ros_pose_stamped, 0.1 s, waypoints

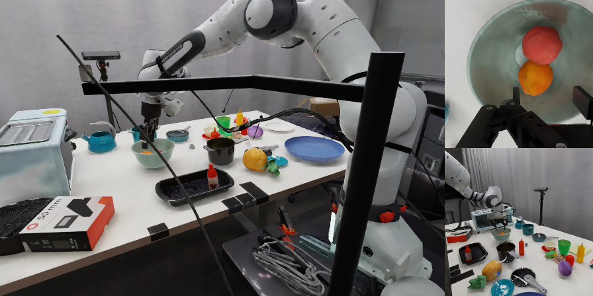R 672 346 100, 10 15 -98, -82 57 0, 67. Camera -338 570 485, 82 -44 -38, -48 -88 0
pose: {position: {x: 0.6723, y: 0.3458, z: 0.0996}, orientation: {x: -0.463, y: 0.881, z: 0.045, w: 0.081}}
gripper: {position: 0.0667}

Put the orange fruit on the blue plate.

pose: {position: {x: 0.6801, y: 0.3490, z: 0.0681}, orientation: {x: -0.482, y: 0.870, z: 0.051, w: 0.089}}
gripper: {position: 0.0671}
